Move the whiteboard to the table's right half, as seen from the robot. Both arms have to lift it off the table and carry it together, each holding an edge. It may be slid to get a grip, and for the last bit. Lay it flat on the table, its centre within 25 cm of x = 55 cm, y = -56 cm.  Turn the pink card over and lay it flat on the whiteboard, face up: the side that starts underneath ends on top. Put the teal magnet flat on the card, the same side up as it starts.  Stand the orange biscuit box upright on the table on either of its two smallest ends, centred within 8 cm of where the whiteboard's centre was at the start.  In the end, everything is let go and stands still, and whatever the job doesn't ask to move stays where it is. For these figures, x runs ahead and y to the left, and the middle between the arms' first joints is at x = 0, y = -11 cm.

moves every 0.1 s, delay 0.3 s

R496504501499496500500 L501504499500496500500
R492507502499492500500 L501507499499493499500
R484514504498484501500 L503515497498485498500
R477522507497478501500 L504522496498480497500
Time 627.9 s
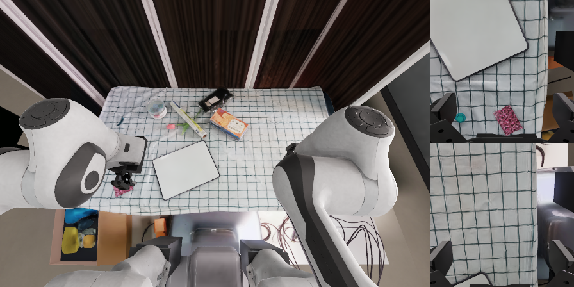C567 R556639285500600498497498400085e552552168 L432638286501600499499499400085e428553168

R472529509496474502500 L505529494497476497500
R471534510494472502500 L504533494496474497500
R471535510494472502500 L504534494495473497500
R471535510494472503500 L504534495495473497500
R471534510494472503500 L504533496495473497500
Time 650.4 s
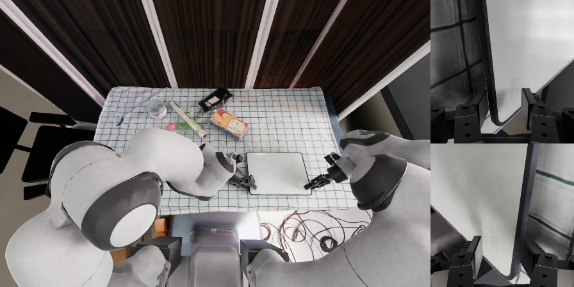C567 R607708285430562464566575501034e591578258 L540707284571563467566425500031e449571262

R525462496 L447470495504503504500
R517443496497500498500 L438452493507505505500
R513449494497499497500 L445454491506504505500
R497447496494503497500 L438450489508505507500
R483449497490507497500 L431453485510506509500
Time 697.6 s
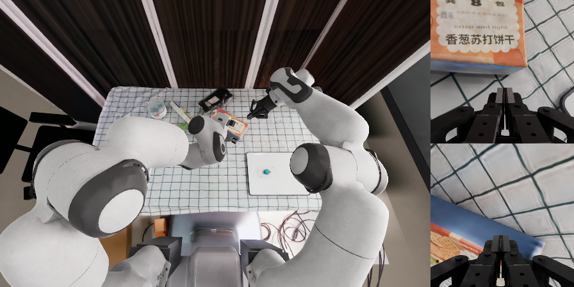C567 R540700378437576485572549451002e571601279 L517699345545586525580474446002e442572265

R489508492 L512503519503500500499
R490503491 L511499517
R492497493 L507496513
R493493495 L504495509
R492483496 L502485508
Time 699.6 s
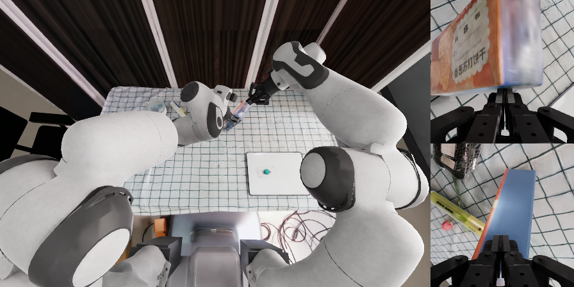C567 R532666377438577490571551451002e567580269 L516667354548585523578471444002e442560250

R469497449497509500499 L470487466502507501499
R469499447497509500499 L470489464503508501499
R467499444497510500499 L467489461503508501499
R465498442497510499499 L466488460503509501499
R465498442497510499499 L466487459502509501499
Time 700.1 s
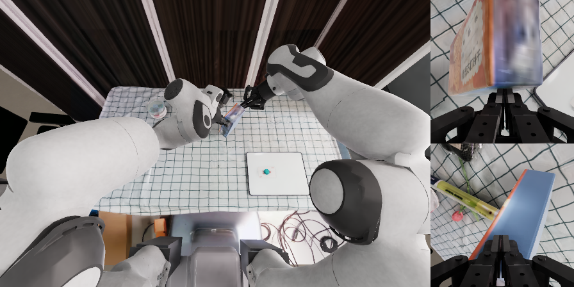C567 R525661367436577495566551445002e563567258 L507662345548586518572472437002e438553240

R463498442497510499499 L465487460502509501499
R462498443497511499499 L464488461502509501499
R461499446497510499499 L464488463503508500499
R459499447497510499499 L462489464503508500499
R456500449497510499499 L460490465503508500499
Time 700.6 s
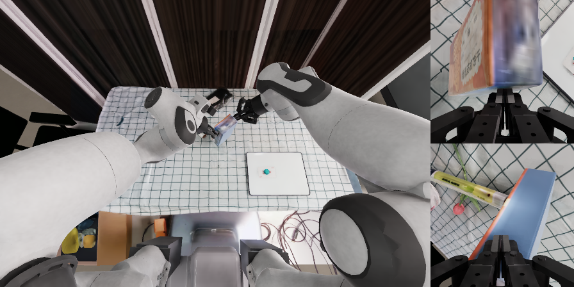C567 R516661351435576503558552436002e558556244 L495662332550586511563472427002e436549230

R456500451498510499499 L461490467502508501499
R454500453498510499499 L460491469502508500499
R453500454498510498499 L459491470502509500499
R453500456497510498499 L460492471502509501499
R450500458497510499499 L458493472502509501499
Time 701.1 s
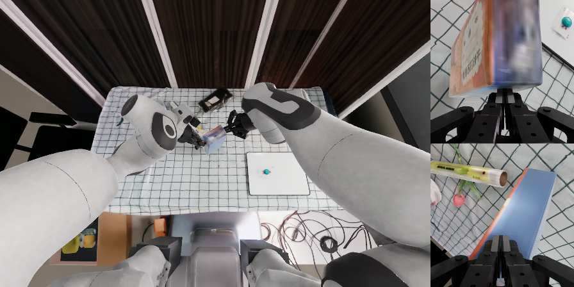C567 R505661337436576512548552429002e552549231 L482662321552585505553473420002e434546219

R448500459498509499499 L456494473502509502499
R447500460498509499499 L456494473501510502499
R448501462498508499499 L458495474501510502499
R452501466498507500499 L463496476501509502499
R457500470498506500499 L469496478501507503499
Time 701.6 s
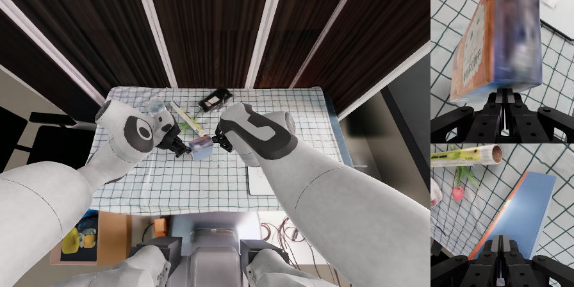C567 R493661325438576521537551423002e546547220 L467662313554584500542473414002e432545213

R463499475498505501499 L475497480500506503499
R469498480499503501499 L483496482500504503499
R473500484499502501499 L487499483500504502499
R475501486 L489501484500503502499
R475502487499501501499 L490503484499503503499
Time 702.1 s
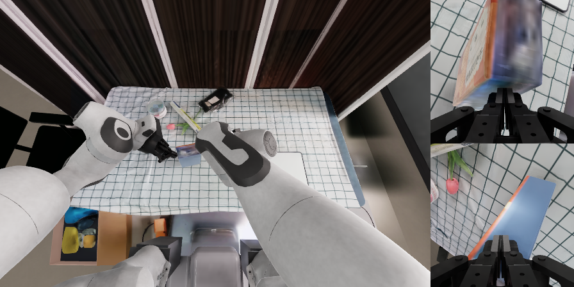C567 R482663316441577526530550419002e542546214 L454662308554584495534474410002e431545211

R475503488 L490504484499502503499
R476503489 L491504484499502503499
R478505491 L493506486499502502499
R479507493 L495508487
R480506495 L496507488
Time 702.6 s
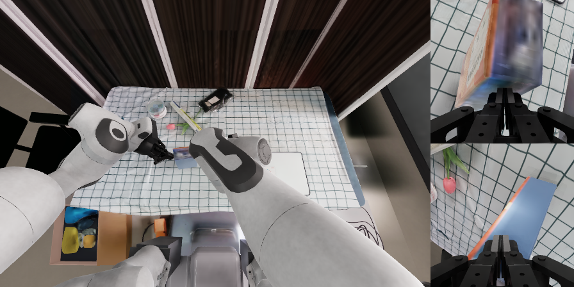C567 R479664313442577528526550417002e542546213 L451663307553584495531475408002e430545211

R481505496 L497506489
R481504497 L497505490
R481504497 L497505491
R481503498 L497504492
R482503498 L497502494
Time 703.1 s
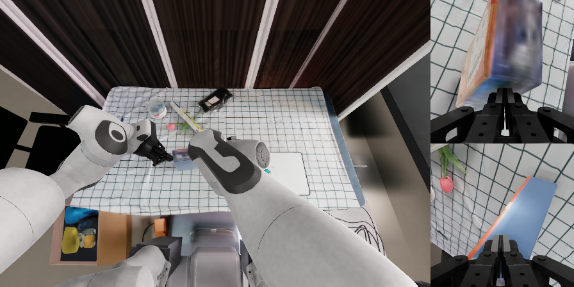C567 R478665312442577528525550417002e541546213 L450664306554584494529474408002e430545211

R483502499 L498500497
R485501501 L499498499
R488499502 L501496500
R491499501 L504495500
R492498500 L505495500
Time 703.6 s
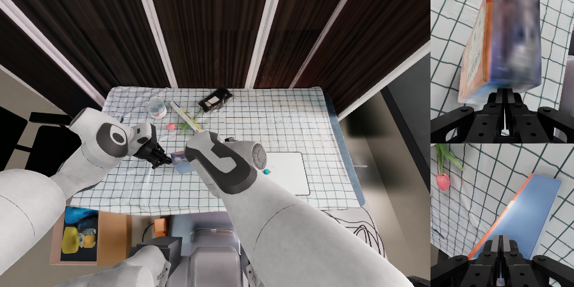C567 R476666311443577528527550417002e541546214 L449666303552585492529474408002e430545211

R493498499 L506495500
R493498499 L506495500
R493498499 L506495500
R493498499 L506495500
R493498499 L506495500
R493498499 L506495500
R493498499 L506495500
R493498499 L506495500
R493498499 L506495500
R494501499 L506499500
R494505499 L506503500
R493508501 L505506502
R492510504 L505508505
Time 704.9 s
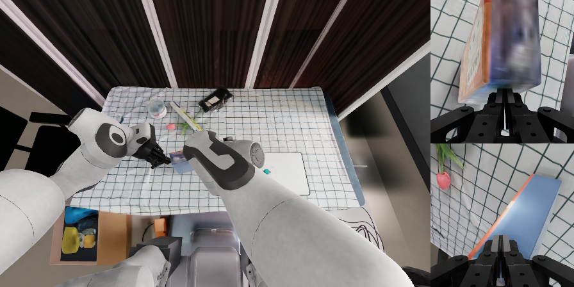C567 R475667311442577528527550418002e541546216 L448666304552585493530474408002e430545211

R493508507 L505507509
R493506510 L505506511
R499506508 L503506509
R504505506 L499506507
R512503505 L493505504
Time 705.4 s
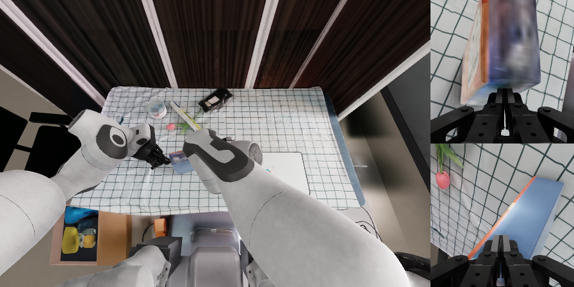C567 R474669312442576528527550418002e541547219 L447668304551586494531475408002e430545211

R519502505 L487503502
R529496508499500500518 L479497498499501498518
R539491511499500499518 L471492495498501498518
R551482514500500499540 L462483492498501499540
R558474515500501499533 L456475490499500499532
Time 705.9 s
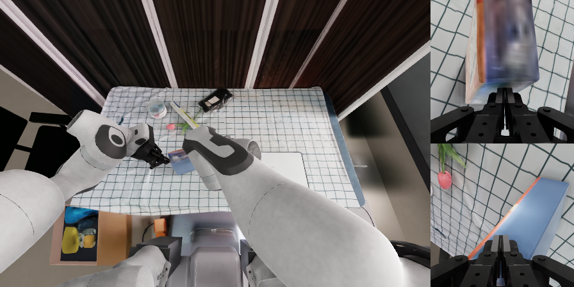C567 R473669314441576527527550418002e541547221 L446668304551586494531476408002e430545211

R556471511500503499540 L459472491500500499540
R550472505499503498531 L465474491501500500529
R538480496498503497520 L477482493500501500516
R528488491498502497508 L487490495
R523494488498502497500 L493495496
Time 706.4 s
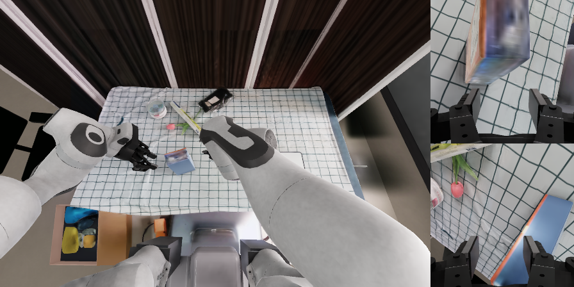C567 R484664321439575527528552419046e543547220 L434663301552585493531474409051e429545208

R522498489497502497500 L495498497
R521499490497502497500 L494499498
R521498491497503497500 L494499499
R519496492498503498500 L495499500
R515495495 L496499500
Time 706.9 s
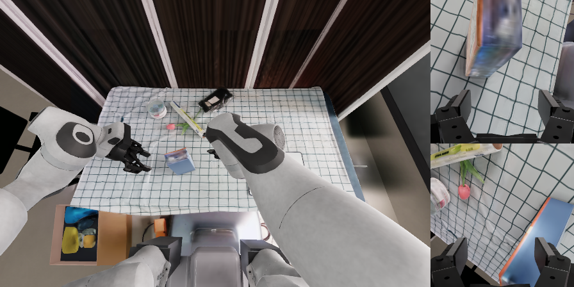C567 R487661322439575527528552419060e544546216 L431659300551585493531474408060e429545205

R508495497 L498500501
R503496499
hold
R497501501 L501502501
R497503502 L501502501
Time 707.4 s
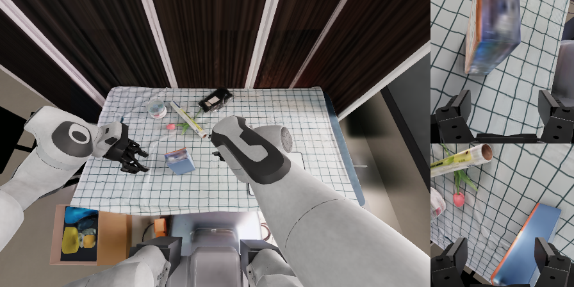C567 R492660320442576527526550417060e544546212 L429659300552585493530474408060e429545205

R497503502 L501502501
R497503502 L501502501
R497503502 L501502501
R497503502 L501502501
R497503502 L501502501
R497503502
R498503502
R498502503
R499500504
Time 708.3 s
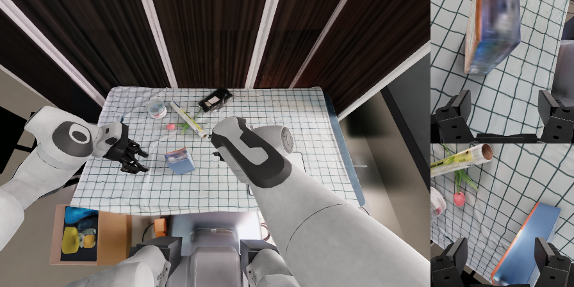C567 R493660319442577527527550417060e544545210 L429659299552585492530474408060e429545205

R499499504
R500498503
R500499502
hold
hold
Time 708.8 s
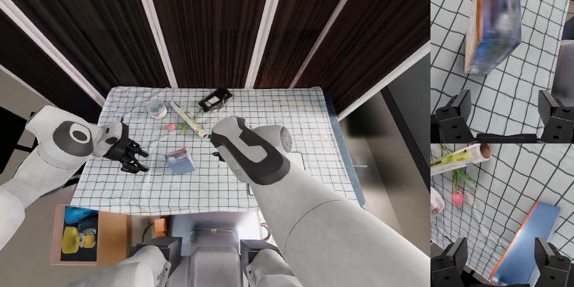C567 R492660320441576527526549417060e544545211 L429659300552585492530474408060e429545206

hold
hold
hold
hold
hold
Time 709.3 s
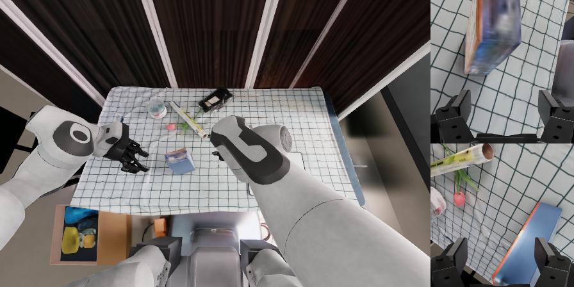C567 R492660320442577527526550417060e544546212 L430659300552585492530474408060e429545206

hold
hold
hold
hold
hold
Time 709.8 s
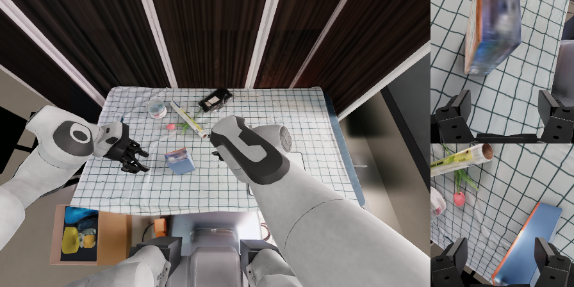C567 R492660320442577527526550417060e544546212 L430659300552585492530474408060e429545206

hold
hold
hold
hold
hold
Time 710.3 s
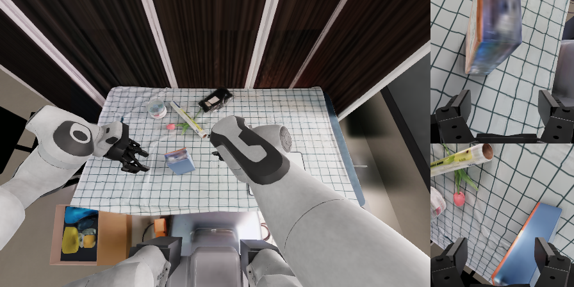C567 R492660320442577527527550417060e544546212 L430659300552585492530474408060e429545206

done
